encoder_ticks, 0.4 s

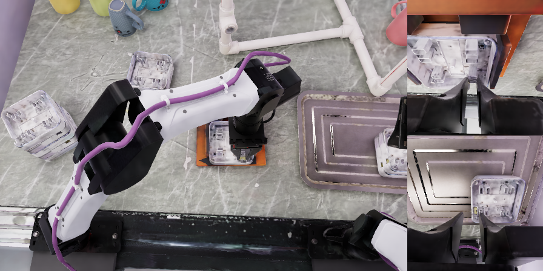R joints -25 68 47 -49 -8 -22, 208 -393 105, 37 -3 -93, -4 -100 1, 30. L joints -57 131 106 -67 2 -59, 195 -65 35, -4 0 -100, 3 -100 0, 16. Camera -2 7 706, 34 3 -94, 3 -100 -2
1759,2824,2588,1488,1960,1797,30,1401,3544,3254,1290,2071,1378,16

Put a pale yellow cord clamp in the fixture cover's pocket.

1759,2824,2588,1488,1960,1797,30,1393,3545,3258,1287,2069,1376,9
